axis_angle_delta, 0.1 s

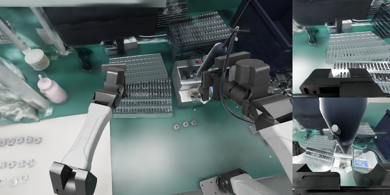R 335 -330 246, 77 -6 -64, -9 -100 -2, 74. L 521 -20 86, 66 -21 -72, -30 -95 0, 11. Camera 150 -13 788, 39 -14 -91, -35 -94 0

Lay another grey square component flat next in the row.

right rotation: 0.36 0.91 -0.20 0.1
left position: 0.2 0.1 -0.4; rotation: 0.37 0.57 -0.73 2.1; gripper: 1.1
